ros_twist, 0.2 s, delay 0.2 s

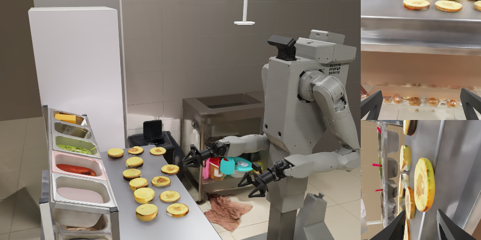R 617 -93 31, 97 -4 -26, -26 -12 -96, 36. L 451 245 17, 93 -1 -35, 0 -100 2, 89. Base. Camera 1275 1469 895, -35 -87 -34, -93 38 0

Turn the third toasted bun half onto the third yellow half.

right_twist: {linear: {x: 0.013, y: -0.025, z: -0.022}, angular: {x: 0.24, y: -0.09, z: -0.14}}
right_gripper: {position: 0.036}
left_twist: {linear: {x: 0.000, y: 0.000, z: 0.000}, angular: {x: 0.00, y: 0.00, z: 0.00}}
left_gripper: {position: 0.089}
cmd_vel: {linear: {x: 0.000, y: 0.000}, angular: {z: 0.00}}
